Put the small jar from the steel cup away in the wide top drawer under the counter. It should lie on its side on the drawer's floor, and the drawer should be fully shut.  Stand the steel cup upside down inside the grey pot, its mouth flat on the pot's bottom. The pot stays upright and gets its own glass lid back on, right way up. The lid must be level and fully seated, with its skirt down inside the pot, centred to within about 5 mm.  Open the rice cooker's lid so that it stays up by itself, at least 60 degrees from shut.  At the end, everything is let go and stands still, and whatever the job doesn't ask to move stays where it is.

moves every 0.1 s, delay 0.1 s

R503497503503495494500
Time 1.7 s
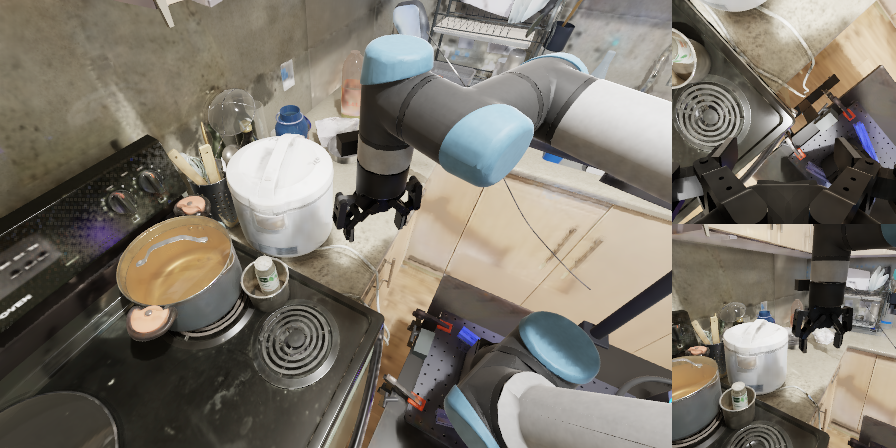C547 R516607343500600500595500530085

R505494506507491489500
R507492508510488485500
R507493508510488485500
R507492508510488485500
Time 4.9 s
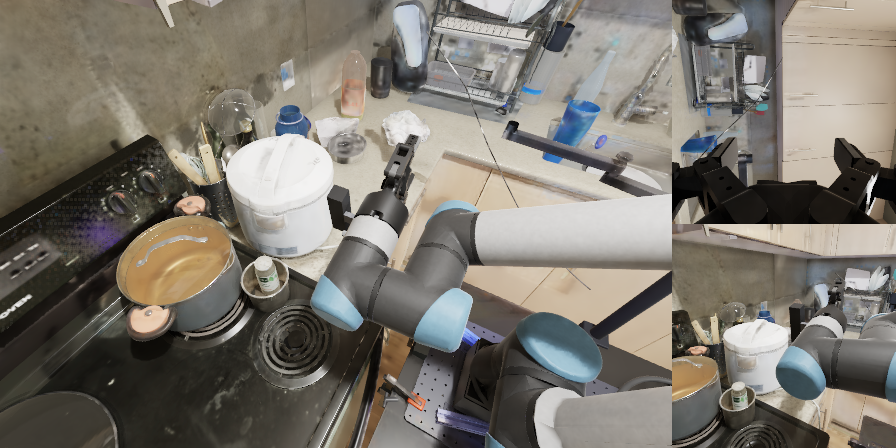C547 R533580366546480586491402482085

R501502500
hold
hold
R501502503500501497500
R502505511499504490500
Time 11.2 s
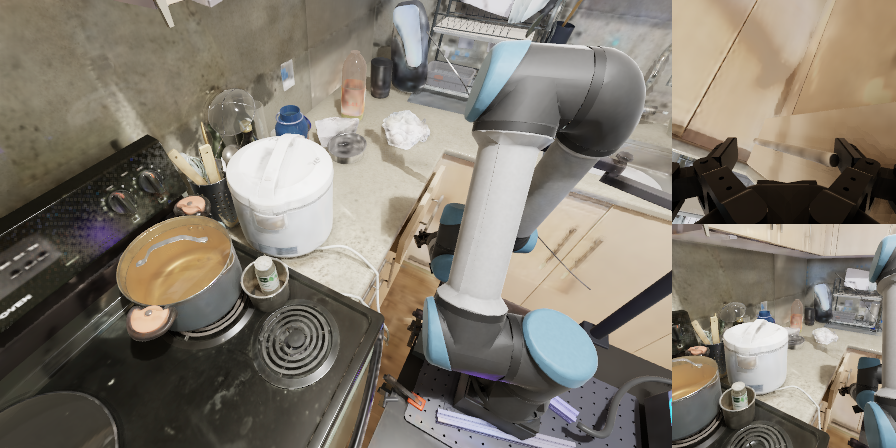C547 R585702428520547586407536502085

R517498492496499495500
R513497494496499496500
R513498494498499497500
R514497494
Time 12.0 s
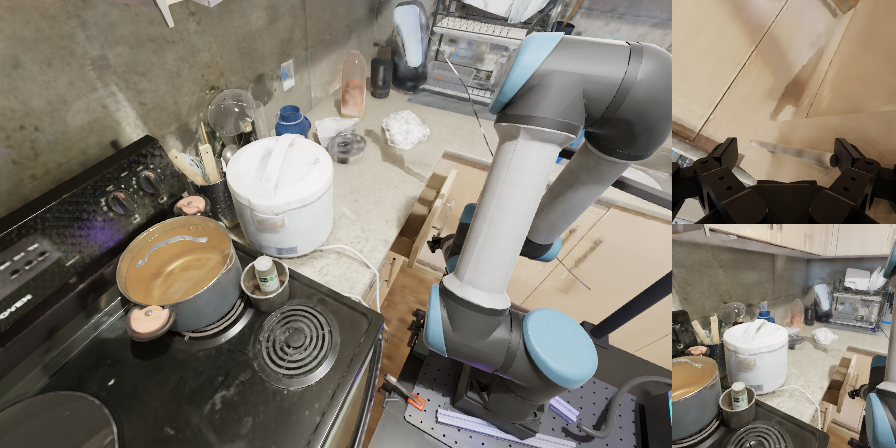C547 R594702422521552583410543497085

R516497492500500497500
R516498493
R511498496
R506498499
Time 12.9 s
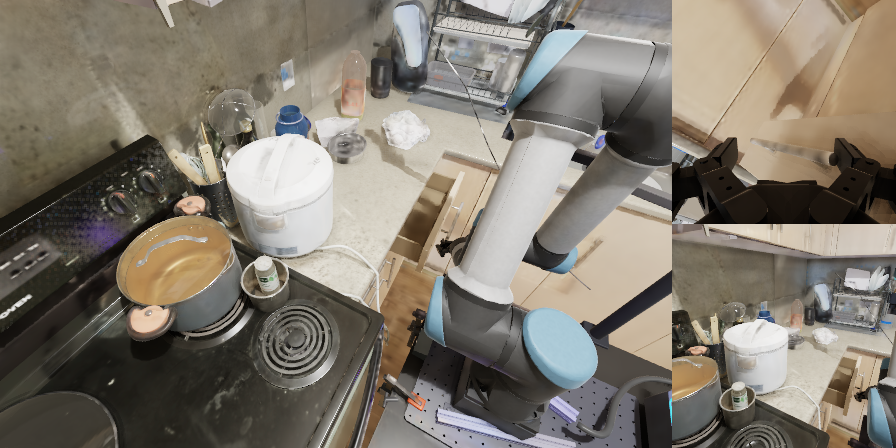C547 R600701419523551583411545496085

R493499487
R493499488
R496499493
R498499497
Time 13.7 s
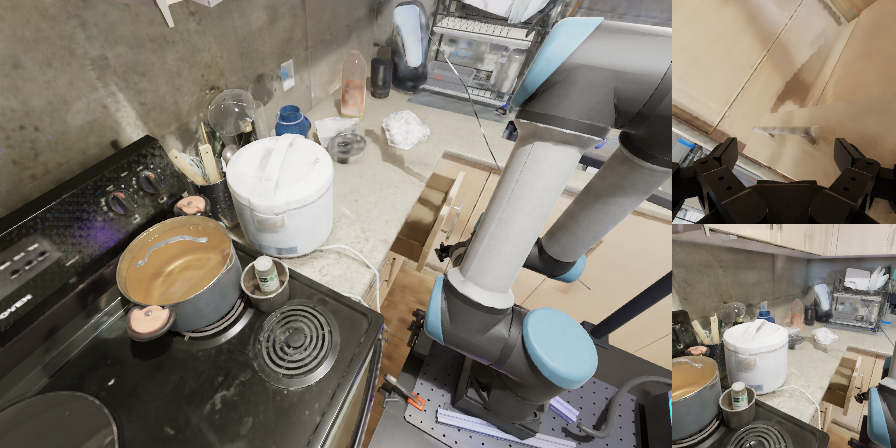C547 R596695410523551583411545497085

hold
hold
hold
hold
R500486496501507502470
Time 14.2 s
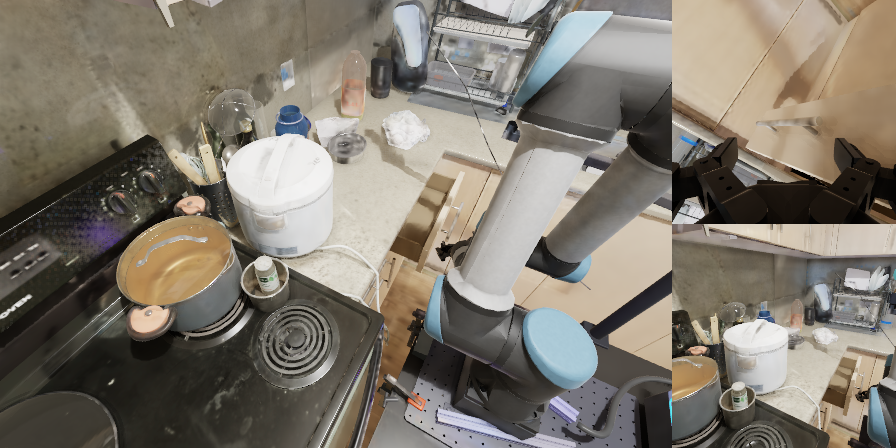C547 R595691408523551583411545497085

R500472493504514505470
R498461491508519506470
R497461491512518505484
R493463491515516504500
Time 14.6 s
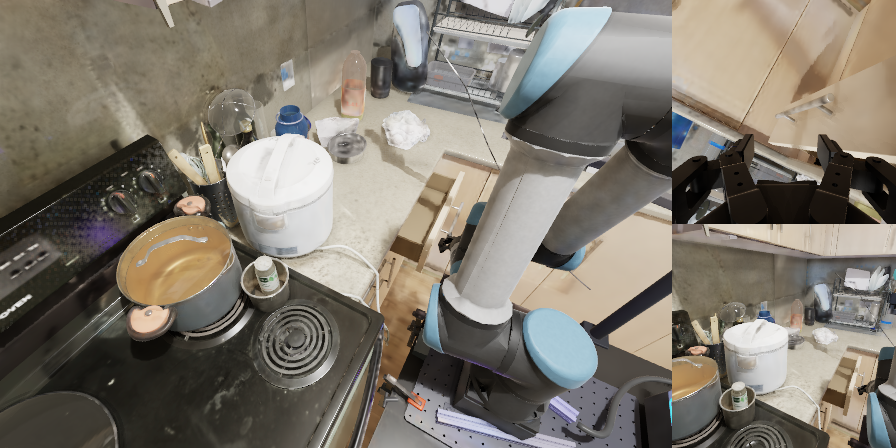C547 R595681406534547581410540515056

R492465491517514504500
R490468491518512504500
R490469491519510504500
R488472492520508505500
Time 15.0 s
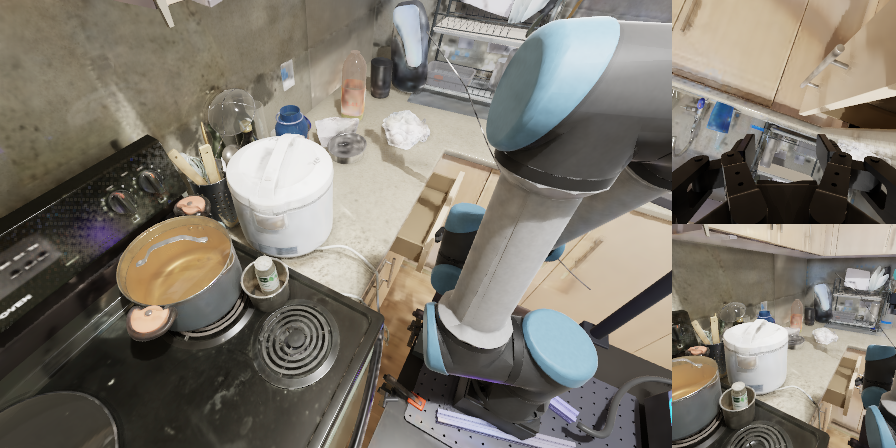C547 R593668402547531583413530538055

R487473493520507505500
R486476493520506506500
R485477493520506506500
R485479493520505507500
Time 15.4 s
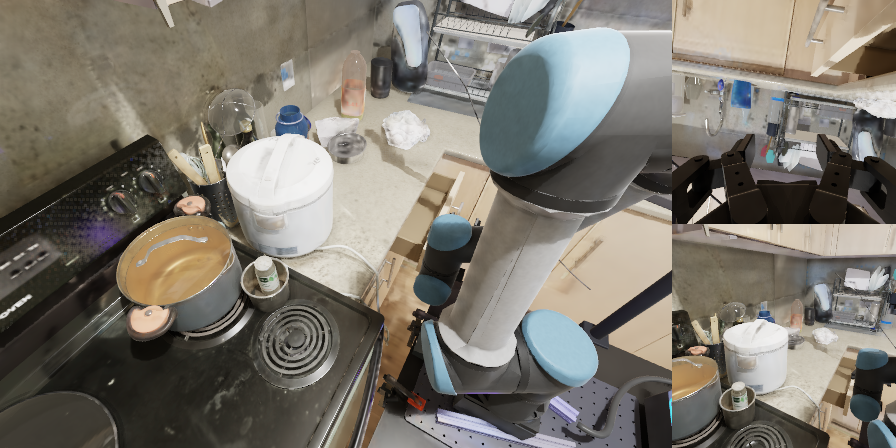C547 R588658400553513584415512552055

R484479493520504507500
R484478492520503508500
R483478491520503509500
R483478490519503511500
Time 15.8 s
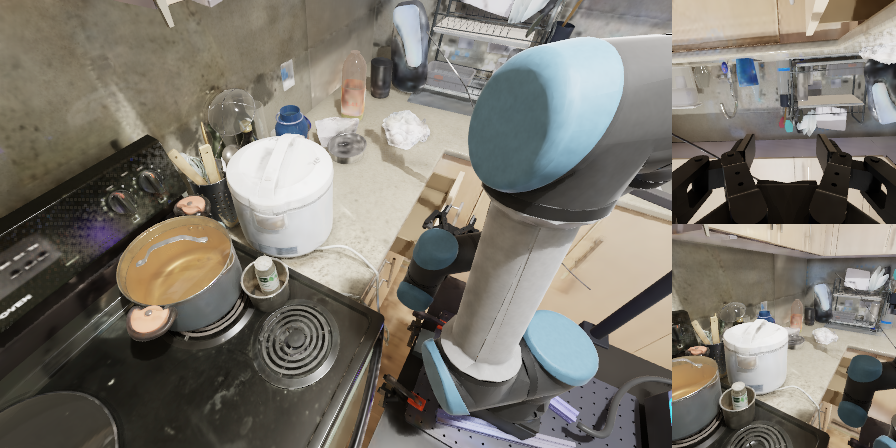C547 R582650398557496582418490557055

R482478490519503511500
R482476489518502512500
R481475489518502512500
R481474488517502514500
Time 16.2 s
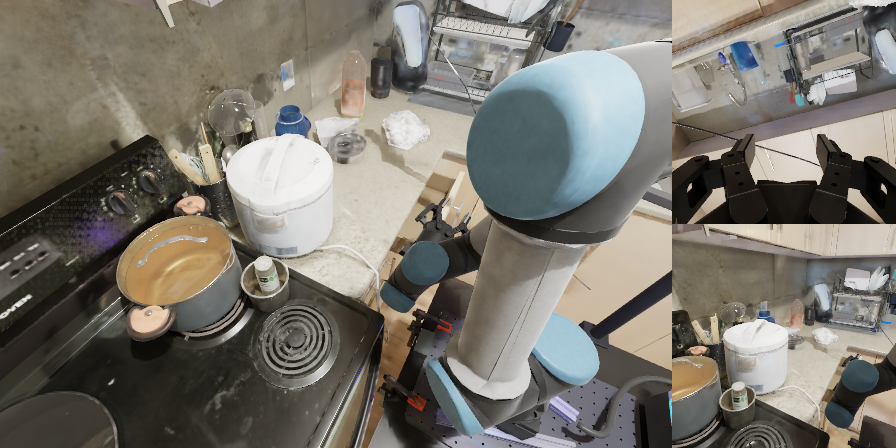C547 R576641394562485577424465554055

R480475488517502515500
R479474488515501517500
R479474488515501517500
R479472487513501518500
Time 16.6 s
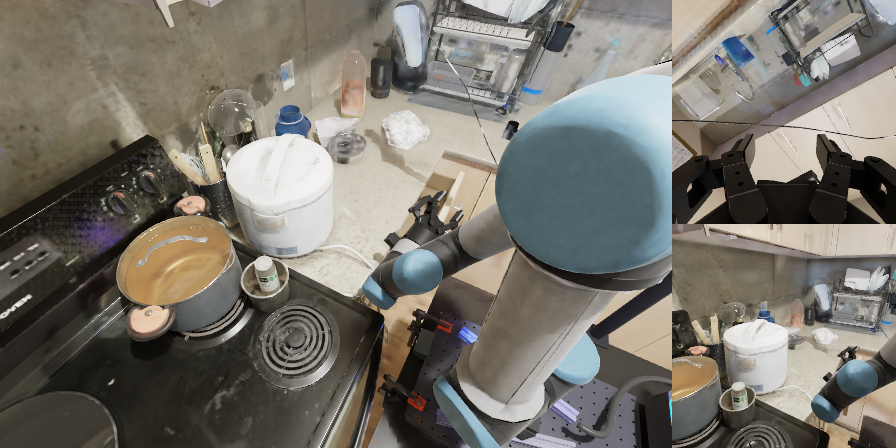C547 R569632389567483573434441546055

R479473486512501519500
R478472486511500520500
R478473486510500520500
R478474486508499521500
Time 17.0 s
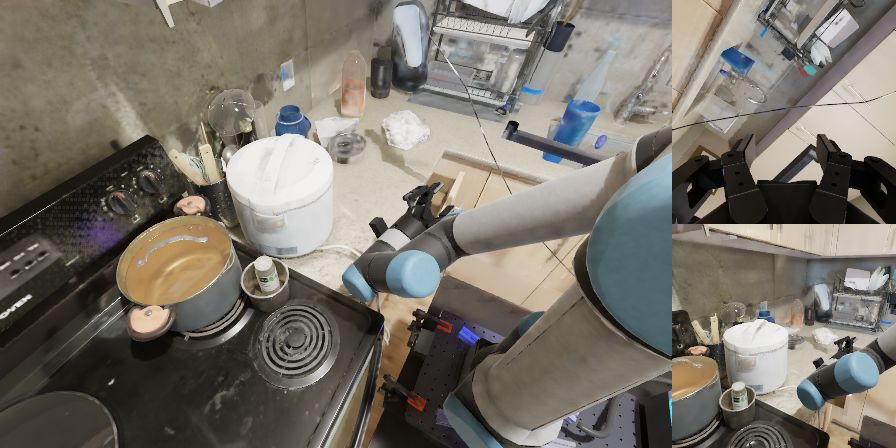C547 R561622384571489569452420536055

R478474486507499521500
R478473485506498522500
R478473485505498522500
R478473485504497522500
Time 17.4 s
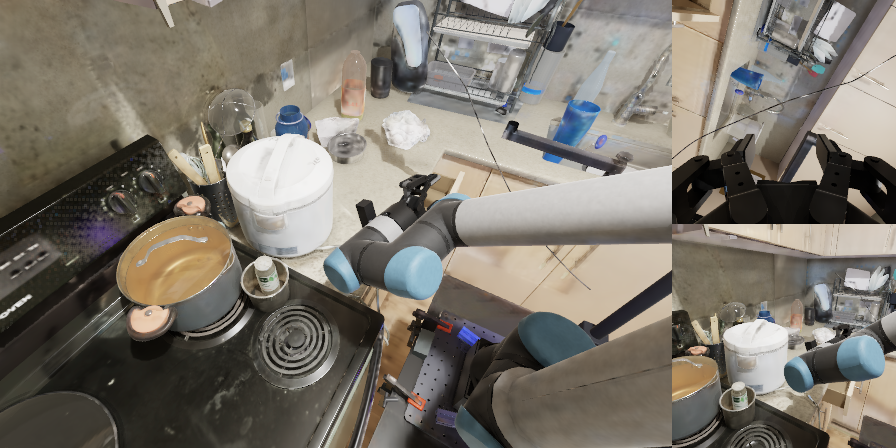C547 R553612379572502570475408528055

R478474486503497522500
R478474485502496522500
R478474485501496522500
R486483490501497514500
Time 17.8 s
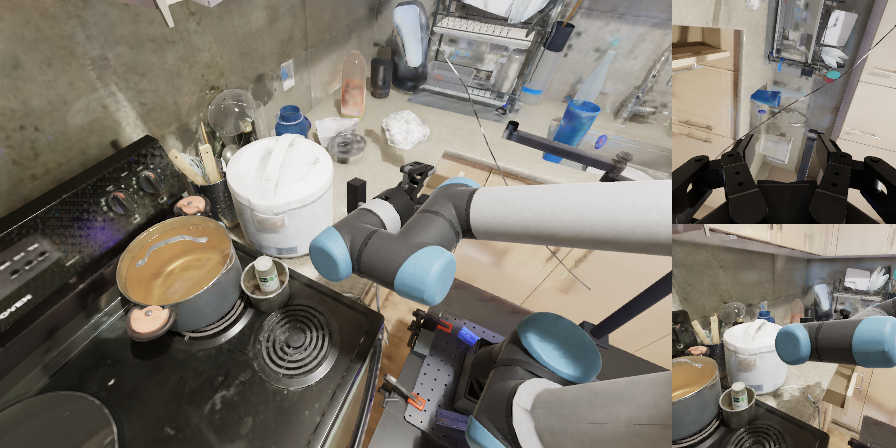C547 R545603373566519573501403525055

R493493496500499506500
R499500500
hold
hold
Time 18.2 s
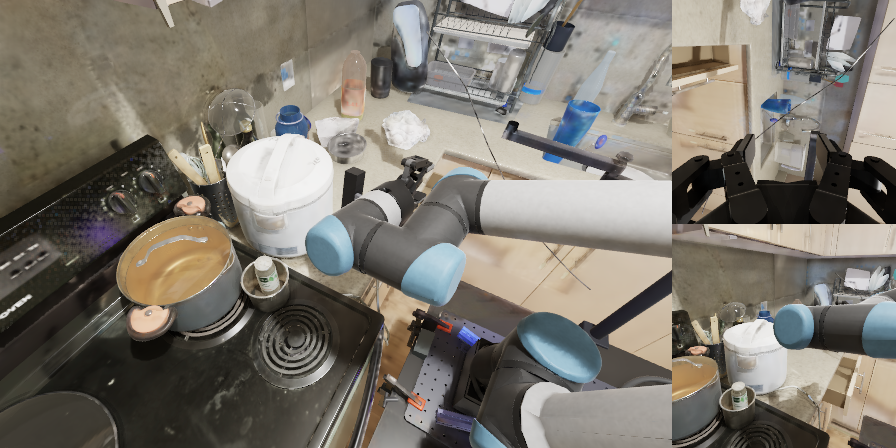C547 R543600372563524574509403525055

hold
R497502500501500502500
R488509499501500508500
R475519498502499517500
R460530496502499526500
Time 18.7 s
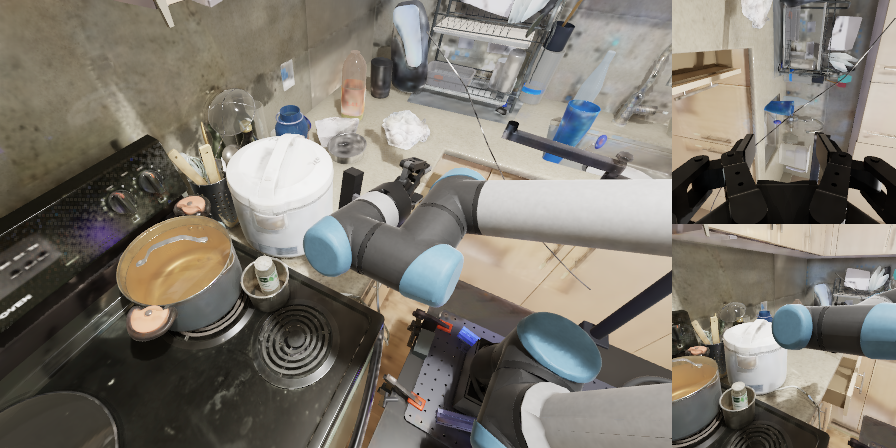C547 R542601372562526574512404524055

R446537493502499534500
R433543489500500539500
R422545484498499542500
R413545478496499544500
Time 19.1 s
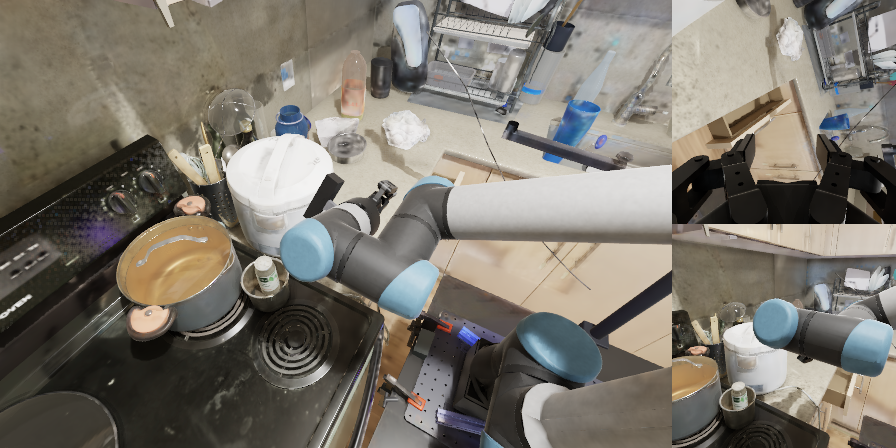C547 R520616369543550575554419523055

R408541471494498544500
R407536465491498543500
R411531461490497539500
R419524460489497534500
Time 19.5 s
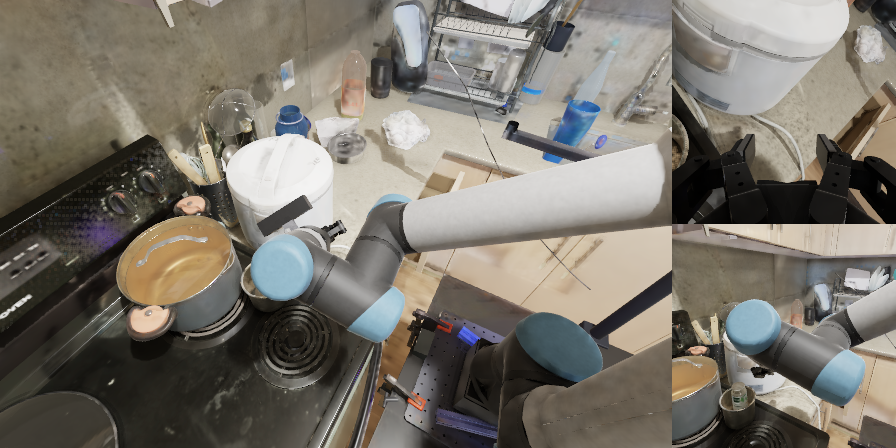C547 R487630358507571570588462529055

R433518462490497528500
R449511469491497521500
R469507479494498513500
R486503491497499505500
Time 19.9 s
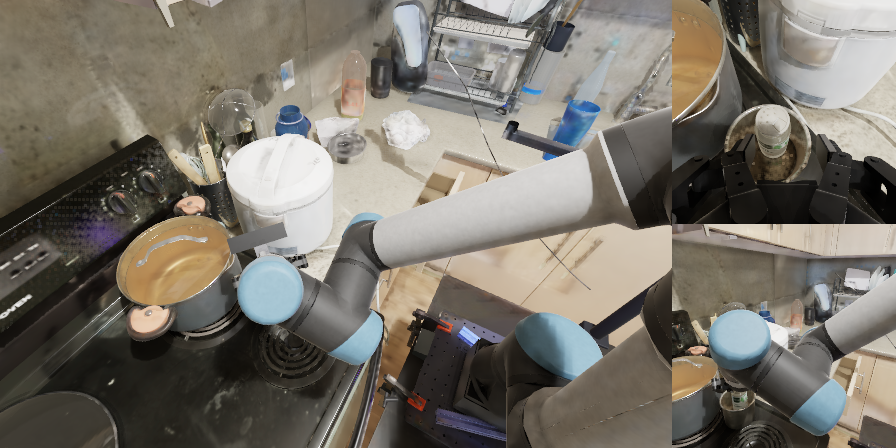C547 R465636346481576562594495535055

R496501497
hold
hold
hold
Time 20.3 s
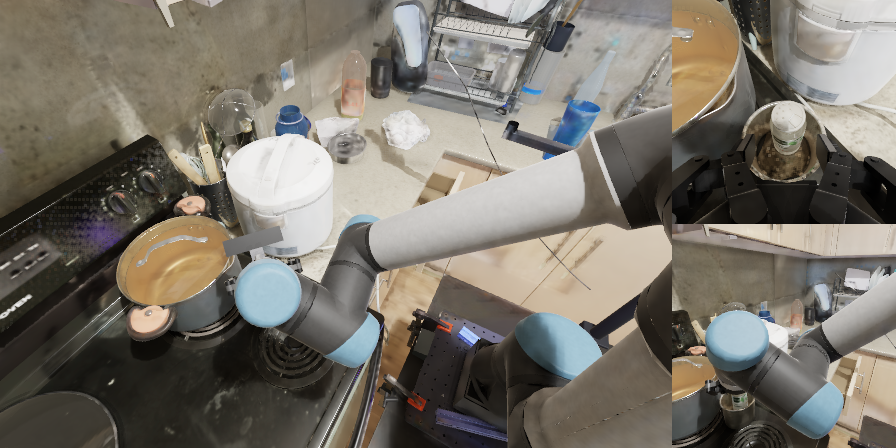C547 R461637343477577560593500536055

hold
R496512510500503500500
R490535529500509500500
R489545536500512500500
R494530524501508500500
R499509508
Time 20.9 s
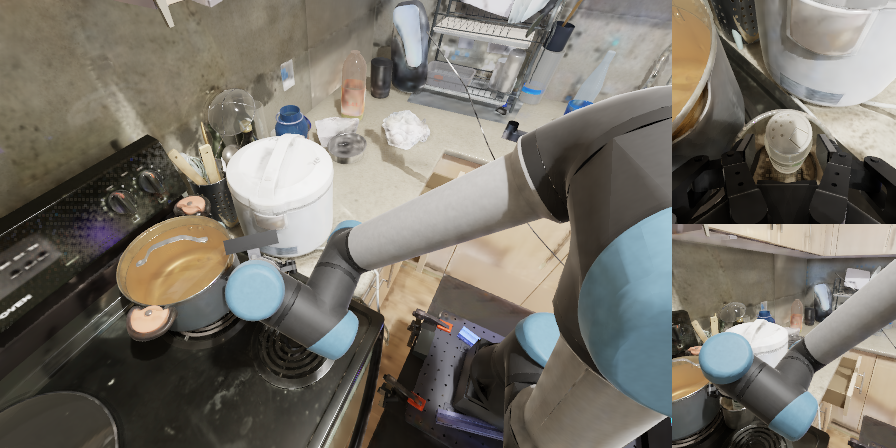C547 R458648352483577561596500527055

hold
hold
hold
R501500500500500500460
